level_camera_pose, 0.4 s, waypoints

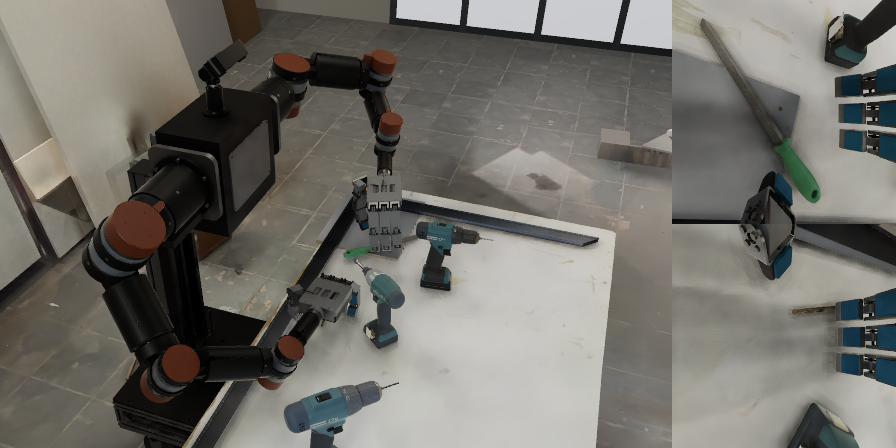R -50 1271 1409, -6 100 6, -83 -2 -56, 74, tips -100 -54 143, -120 -141 145, -95 -162 142, -67 -176 139. L 110 1214 1728, 7 100 6, 45 2 -89, 75, tips -103 54 141, -119 147 144, -90 161 142, -58 169 138. Camera 1294, 0 56 83, 100 0 0
R487818602494600506417498444074t500500500i500500500m500500500r500500500 L527803682507600506545502411075t500500500i500500500m500500500r500500500

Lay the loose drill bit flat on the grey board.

R488818608494600506417498444077t500499500 L528804682507600506545502411077t500501500r500499500
